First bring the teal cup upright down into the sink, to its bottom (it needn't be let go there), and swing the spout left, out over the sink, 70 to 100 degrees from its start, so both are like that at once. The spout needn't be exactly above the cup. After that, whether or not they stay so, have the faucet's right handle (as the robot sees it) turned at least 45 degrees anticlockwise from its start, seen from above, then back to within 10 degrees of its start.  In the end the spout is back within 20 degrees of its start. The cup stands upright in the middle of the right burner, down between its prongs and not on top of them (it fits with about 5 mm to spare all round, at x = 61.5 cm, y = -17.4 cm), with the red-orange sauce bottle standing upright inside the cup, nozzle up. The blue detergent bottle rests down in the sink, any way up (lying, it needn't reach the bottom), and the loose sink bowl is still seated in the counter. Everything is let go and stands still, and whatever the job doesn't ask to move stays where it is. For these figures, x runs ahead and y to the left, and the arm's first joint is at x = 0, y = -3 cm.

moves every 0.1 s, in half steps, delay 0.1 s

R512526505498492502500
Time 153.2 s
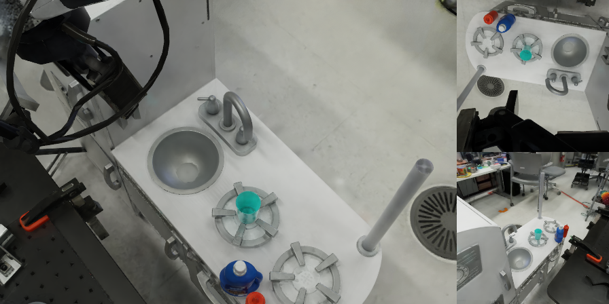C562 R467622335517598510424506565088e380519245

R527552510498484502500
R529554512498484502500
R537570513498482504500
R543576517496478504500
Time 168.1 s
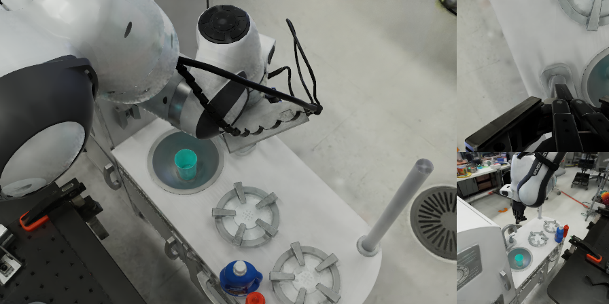C562 R512722385514598514408518465000e451581312

R537504566
R514524553
R495538538
R475532516
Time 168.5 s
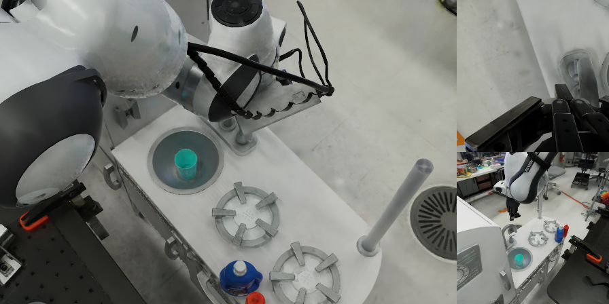C562 R517721392515598516409520464000e451585312

R464522499
R453508485
R446498472
R428496469
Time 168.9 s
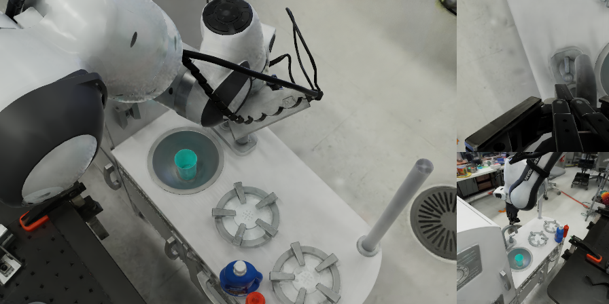C562 R512725393514598516409519463000e451587313

R415490466
R408486478500504496500
R409482488498504496500
R425480495500504496500
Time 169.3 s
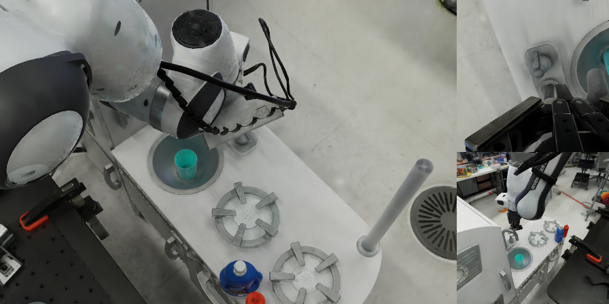C562 R500729391513598517409519462000e447584316

R442478498500506496500
R479474483502506496514
R506472468502506496500
R543482453502502496514
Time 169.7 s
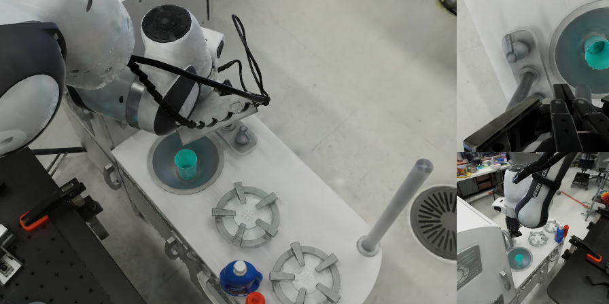C562 R491729392513598516409518462008e443582319

R566492445504498496505
R559496454504496498500
R556516476506492500515
R546532499508488499515
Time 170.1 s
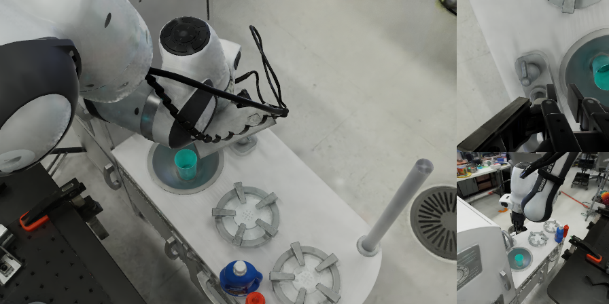C562 R500729385514598515410519462019e447582315

R541542515508488499513
R540546521506488500500
R529534518504492500500
R527530518504494500511
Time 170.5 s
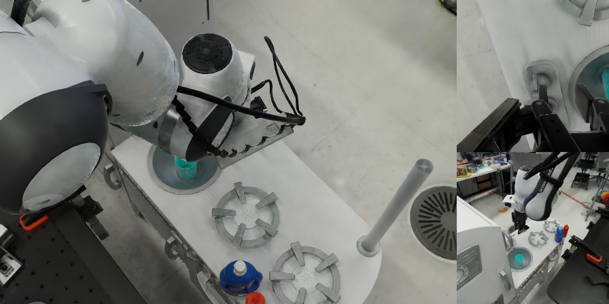C562 R505733385513598518412519457033e453587312

R523524516504494500511
R523522514502494500508
R521520511
R521518509502496500500
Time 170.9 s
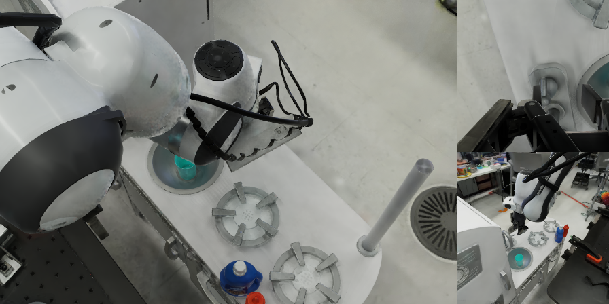C562 R508737386512597520413520455044e455593310

R519518509
R517518509502494500500
R515518509
R511514507
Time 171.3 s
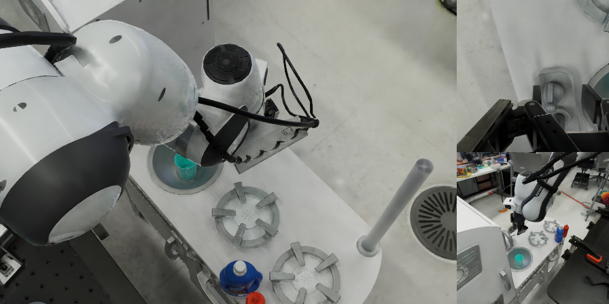C562 R511739387511597520414520453044e456596310

R507508508
R502506506
R502502504
R500502504
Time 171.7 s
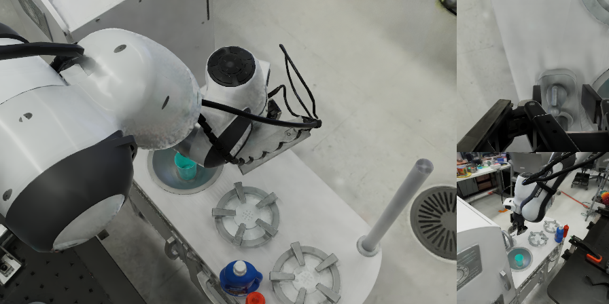C562 R512740387511597521414520453044e456598309

hold
hold
hold
hold
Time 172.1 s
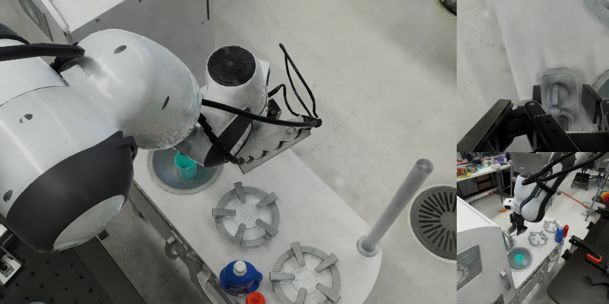C562 R512740388511597521414520452044e456599309

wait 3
R502518506500498500492
R505536512500498498492
R507548516500496498489
R509554517500496498495
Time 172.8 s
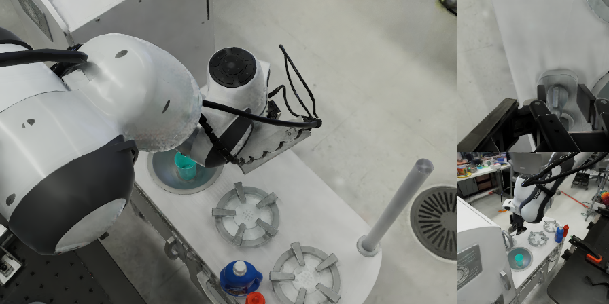C562 R512743388511597521415520452035e456601309

R509546517502496498494
R509536517
R509522515500492496483
R509510513500488496485
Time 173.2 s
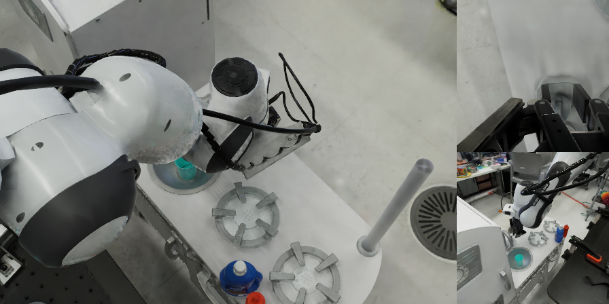C562 R513749389511597521416520450027e455609309

R513502515497472492488
R513500515495460490500
R515500517495452488500
R515500517495448488500
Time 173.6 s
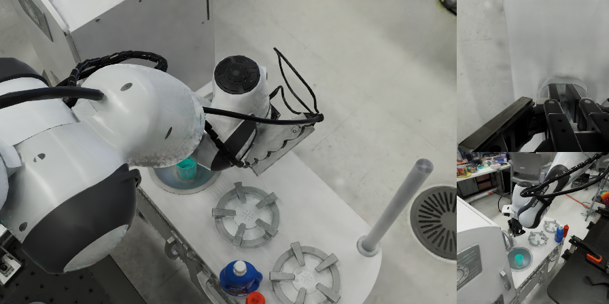C562 R514750391511597521425522438013e455612308

R515502519495448486500
R514502521495446486500
R510502521495446486500
R508502524495446488500
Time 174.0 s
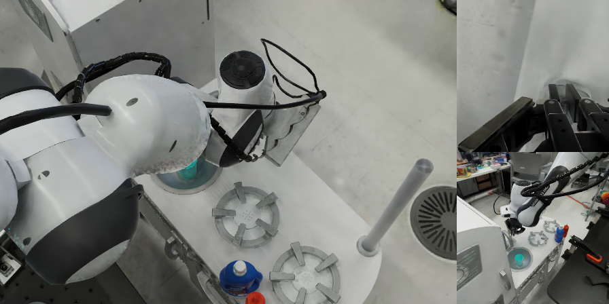C562 R516749393511597521446524419013e456615307

R506502524495446488500
R504502526495446488500
R502502526495446486500
R500504526495446486500
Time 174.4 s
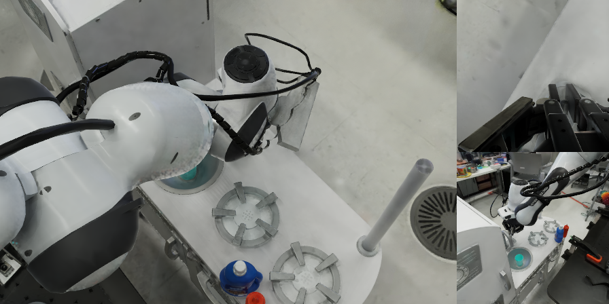C562 R517749396511597521473523407013e455618306

R498504524495452488500
R496504522495456490500
R495504516498472494500
R495504512500484496500e489508511
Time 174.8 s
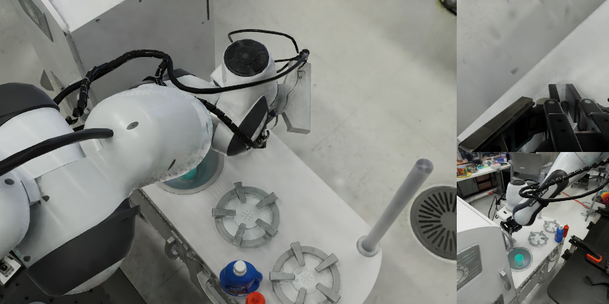C562 R517749398511597521497521402013e454621306

R494504504502506500500e491498511
R494504498504524504500
R494502496505538508500
R494500494507548508500
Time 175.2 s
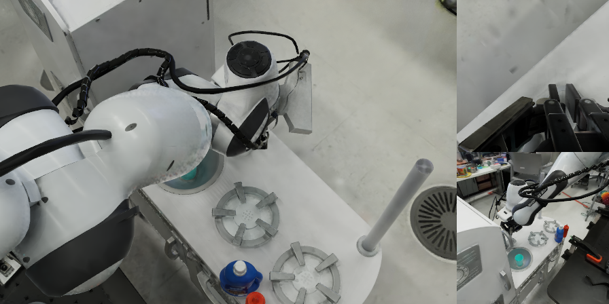C562 R518750398510597521495521402013e454622306

R491498491509554509500
R489496489509556509500
R485494485507558510500
R483490481505558512500
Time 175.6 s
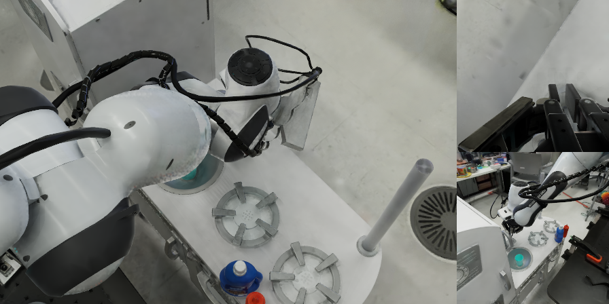C562 R518751396511597522469524408013e454622307

R481488481505558512500
R480486479505558512500
R478486479505560512500
R476488478505560512500
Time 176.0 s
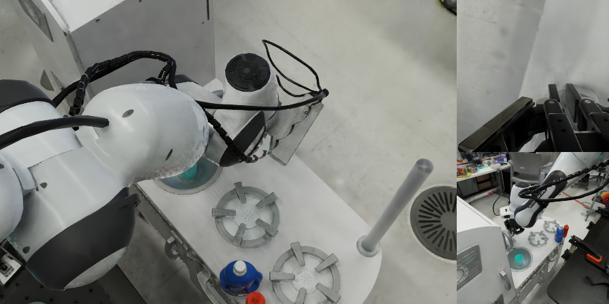C562 R517752394511597522443524421013e454619307

R474486480505556510500
R474486480505552510500
R479486481503544508500
R481484483502536506500e490452525
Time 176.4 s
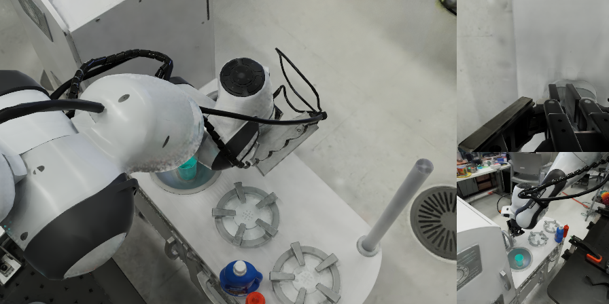C562 R515752393511597522424522439013e454616309

R487484487500526504500e490458523
R487484489500520502500
R491484491500514500500
R493484490500510498500
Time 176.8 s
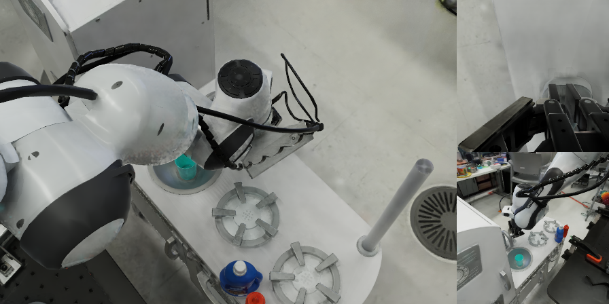C562 R514752392510597522417520449013e453614310

R495484490498508498500
R495484490498506496500
R491488491
R487496491
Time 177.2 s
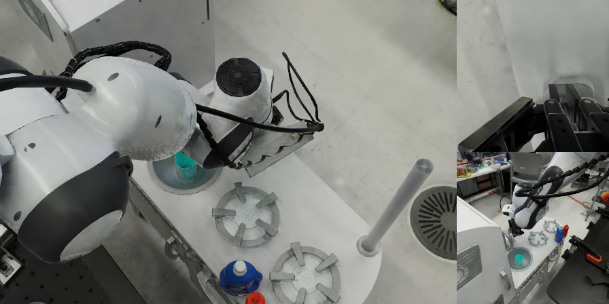C562 R515750392512597522415521451013e453613311

R485502489
R489508491
R494508494
R496506498
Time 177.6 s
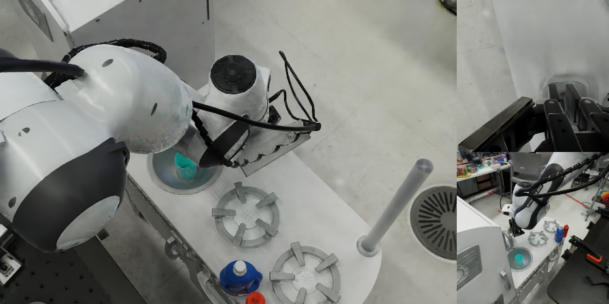C562 R513749391512597521415521452013e452610312

R500504502
R500502504
R502502504
R502502504
R502502504
R502502504
R502502504
R502502504
R502502504
R502502504
R502502504
R500502502
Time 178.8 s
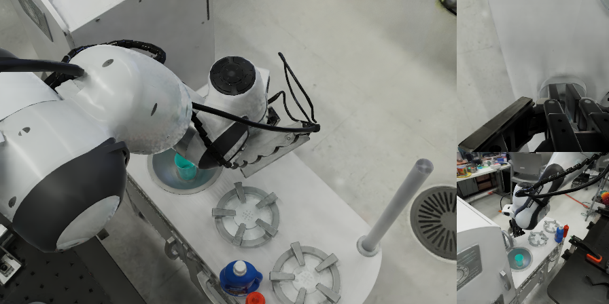C562 R513750390512597521415521452013e452610312

R500504502
R498504502
R500504500
hold
hold
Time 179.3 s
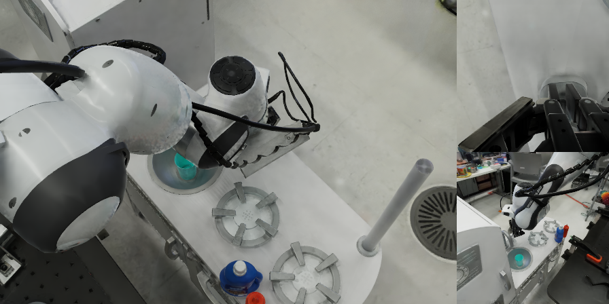C562 R513750391512597521415521452013e452610312

hold
hold
hold
hold
R500500500500500502518
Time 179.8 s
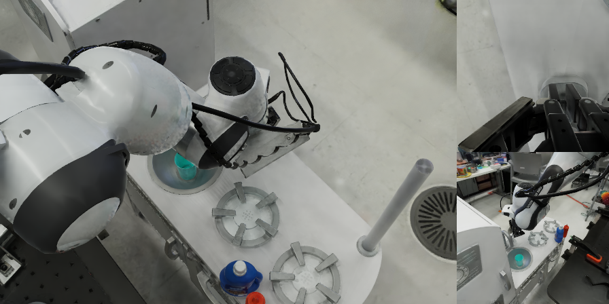C562 R513750391512597521415521452013e452611312

R500500500500500502518
R500500500500500502515
R498500498500500500506
hold
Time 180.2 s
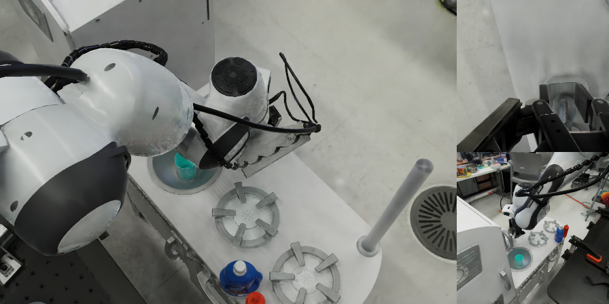C562 R513750391512597522415521452032e452610312

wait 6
R487458487
R476416476
R449382466500506506487
R425360455501510510487
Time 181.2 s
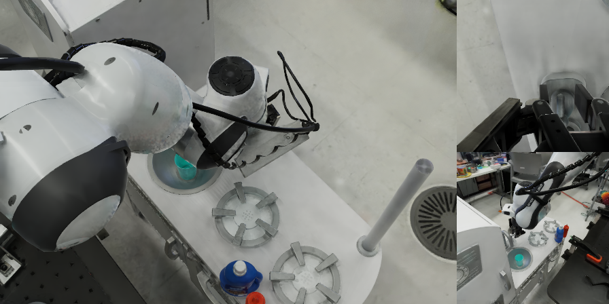C562 R512748391512597522415522452031e453608312

R397364455504522522482
R411400458503520520490
R401412463506526524492
R404428473510530525494
